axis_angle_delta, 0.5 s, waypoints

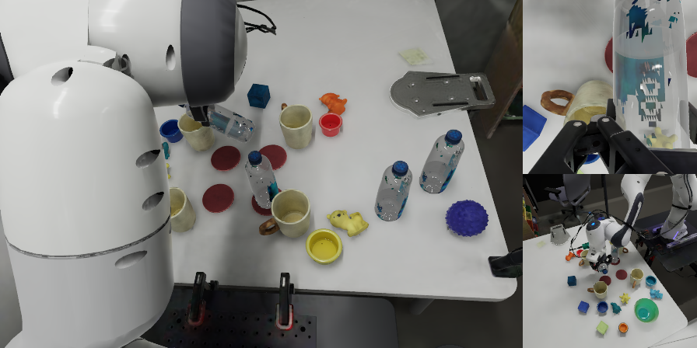R 633 112 187, -5 10 -99, -100 3 5, 62. Camera 16 -196 856, 53 18 -83, 8 -98 -17

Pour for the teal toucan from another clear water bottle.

position: -0.2 0.5 -0.3; rotation: 0.97 0.05 0.24 28.5; gripper: 2.2
